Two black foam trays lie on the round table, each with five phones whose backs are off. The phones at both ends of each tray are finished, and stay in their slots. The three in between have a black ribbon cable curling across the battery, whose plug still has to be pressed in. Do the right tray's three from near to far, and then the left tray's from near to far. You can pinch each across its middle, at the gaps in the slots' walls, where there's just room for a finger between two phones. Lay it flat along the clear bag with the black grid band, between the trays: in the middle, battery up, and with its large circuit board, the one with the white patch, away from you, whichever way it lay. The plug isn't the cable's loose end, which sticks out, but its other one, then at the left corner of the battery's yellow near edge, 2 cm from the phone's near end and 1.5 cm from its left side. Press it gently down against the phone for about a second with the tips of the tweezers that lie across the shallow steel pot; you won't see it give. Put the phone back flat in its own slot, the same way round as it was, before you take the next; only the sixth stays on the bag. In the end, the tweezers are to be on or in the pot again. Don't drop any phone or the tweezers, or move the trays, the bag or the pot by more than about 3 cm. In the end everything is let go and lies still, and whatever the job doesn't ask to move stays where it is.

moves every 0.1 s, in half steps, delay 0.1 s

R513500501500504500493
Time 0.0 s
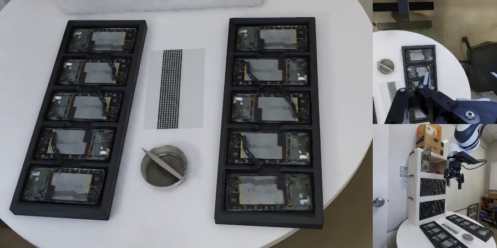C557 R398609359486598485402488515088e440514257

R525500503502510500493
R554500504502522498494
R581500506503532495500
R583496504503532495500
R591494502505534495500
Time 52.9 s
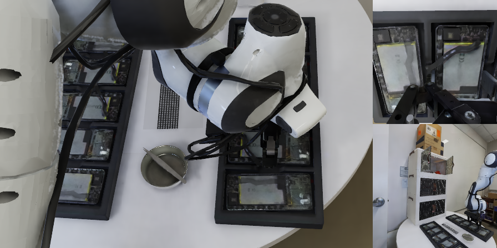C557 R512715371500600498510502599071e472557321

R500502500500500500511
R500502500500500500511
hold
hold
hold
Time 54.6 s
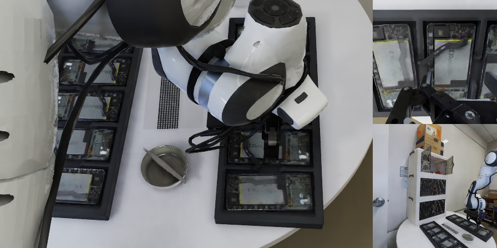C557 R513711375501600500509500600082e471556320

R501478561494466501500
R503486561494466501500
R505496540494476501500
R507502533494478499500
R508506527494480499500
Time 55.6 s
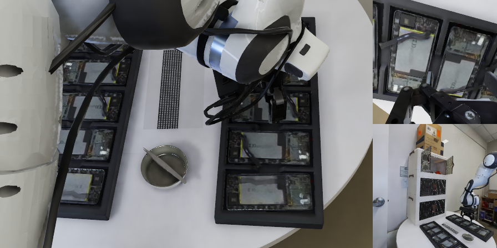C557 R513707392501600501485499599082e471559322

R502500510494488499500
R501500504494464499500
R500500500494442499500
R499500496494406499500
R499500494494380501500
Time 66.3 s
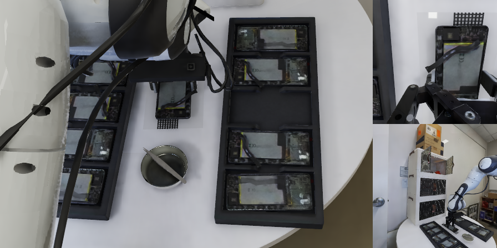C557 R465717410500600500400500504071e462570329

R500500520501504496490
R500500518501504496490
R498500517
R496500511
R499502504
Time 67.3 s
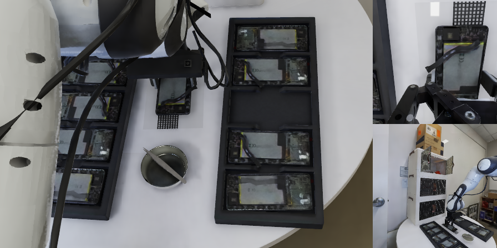C557 R466717413502600501400502505071e460572330

R497498497
R497496497
R498496498
R498496498
R498502498
R498506498
R498506498
R498506500
R498506500500500502514
R498506500500500502511
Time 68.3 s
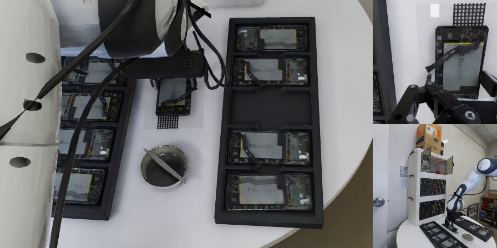C557 R466717413502600500400502505071e460572330

R498506500500500502511
R498506500
R498506500
R500506500
R500506500
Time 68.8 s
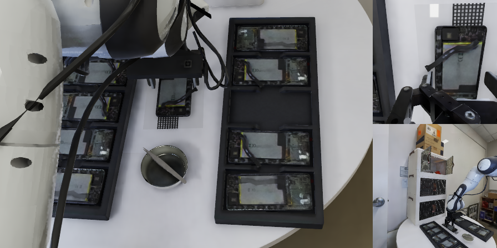C557 R465717413502600500400502506082e460572330

R500504500
hold
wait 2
R500486502
R500474502
R501440496500498498500
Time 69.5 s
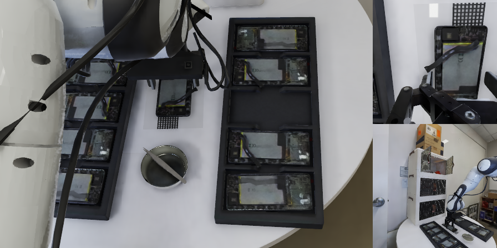C557 R465718413501600500400501506082e461572330

R500406490500496498500
R497392466502486500460
R494388438502476500460
R490414402504464499460
R490438381508456498460
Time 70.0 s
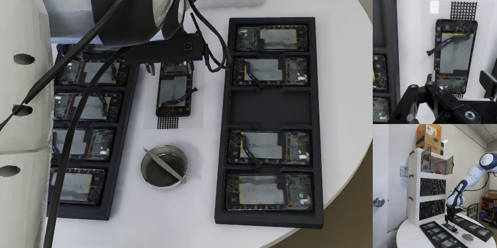C557 R465706414501600503400501499065e461564327

R489462369510450500466
R488474365512448499475
R487478366513446501485
R487476370513446501494
R486474372513446503500
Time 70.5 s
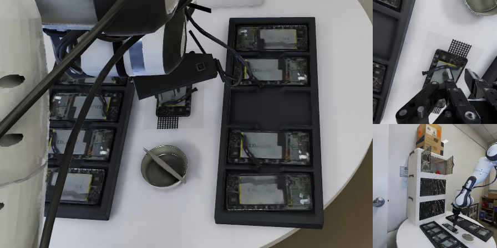C557 R464703396497600509405500469026e466552319

R485472376513446503500
R485472376513446503500
R483474379513446503500
R483484387513450503500
R483492395511454506500
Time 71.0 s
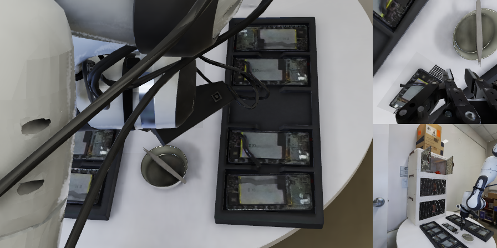C557 R462703378490599514420500440026e475547312

R486508417509464504500
R486518438507474503500
R487522458507482503500
R486528472504490501500
R490528482504494501500
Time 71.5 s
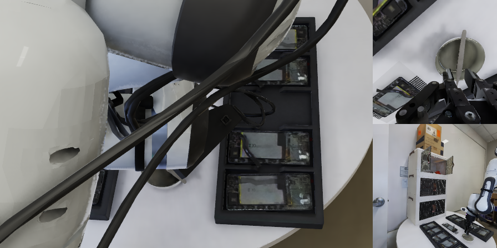C557 R461706366484598514433500426026e481548309

R495524487504496499500
R496518493503496497500
R497516497503496497500
R496516499503496497500
R496516499503496497500
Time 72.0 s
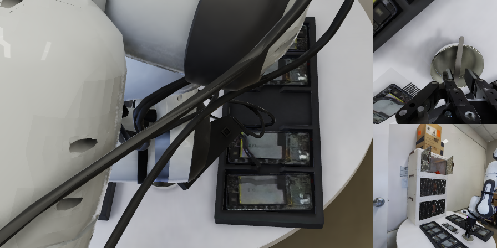C557 R460710364483597514433499425026e482551311

R498516498503496497500
R498514498503496497500
R498508498503498497500
R498502498503498497500
R498500498503498497500
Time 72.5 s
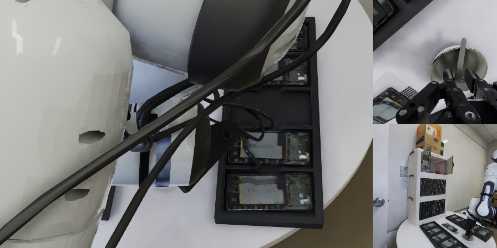C557 R460713364483597514434499425026e483554313

R500498498503498497500
R500498498503498497500
R497498497
R495498495
R495496495
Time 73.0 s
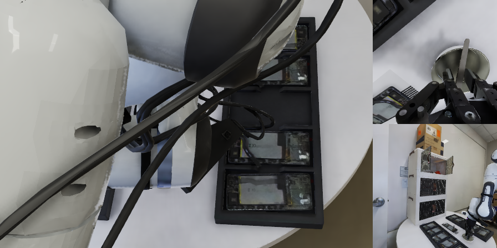C557 R460713365484597516435501424026e482554313

R497496495
R499496494
R501496496
R501496496
R502496498
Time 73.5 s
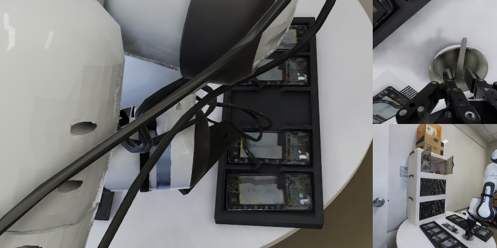C557 R460714364484597516434501425026e481554314

R502494500
R502494500
R502494500
R502496500500500498474
R502496500500500498474
R502498498500500500477
R500500498500498500486
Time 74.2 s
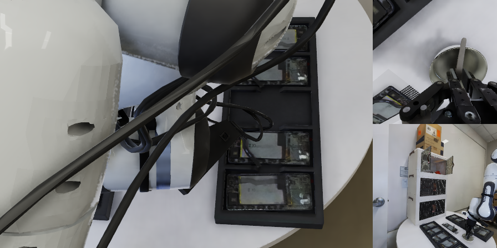C557 R460713364484597516434501425012e481553313

R500500498500498500491
R500500500500500500491
R500500500500500500491
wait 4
R500488500
R500474500
R501450506497500497491
R502430508495500495491
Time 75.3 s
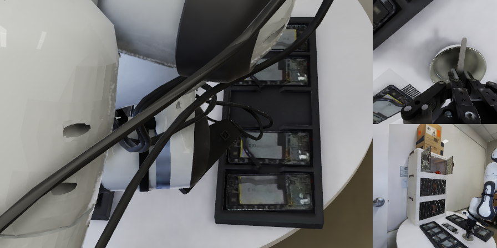C557 R460712364484597516435502424010e480552313

R505434521487500487491
R509446533479500480491
R513466548471502472491
R513482569466502465491
R514496583465502461491
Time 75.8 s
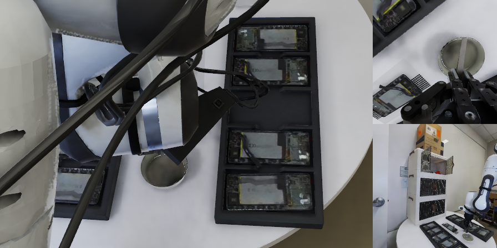C557 R462702368495600507435502424010e472544310

R514504589464502459491
R518510590462502459491
R521520587463504461491
R517530568474504473491
R518538562474502477491
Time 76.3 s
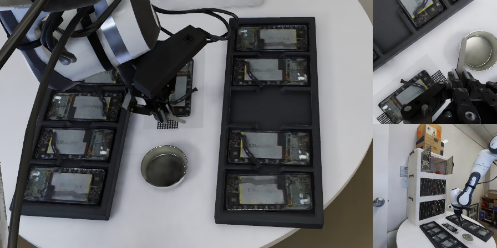C557 R464697382520597486436503423010e456546317

R518540551475502479491
R518536543477502480491
R512540543482502484491
R508544535484500485491
R506546527487500489491
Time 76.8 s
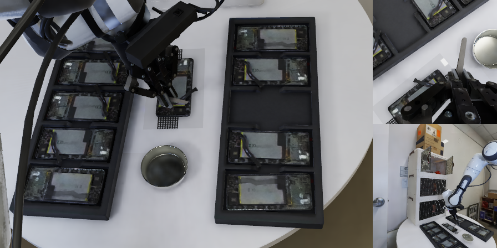C557 R467699390531592476435502424010e451554324

R504544520490500490491
R503544514490500494491
R504544507493502495491
R503544505493502497491
R503542503493502497491
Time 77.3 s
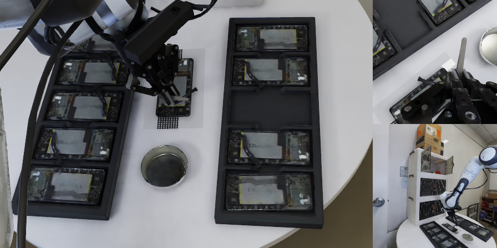C557 R467702392535590473436502424010e449560327

R500538502493500497491
R498534502494500499491
R498530500
R498526500
R498524500
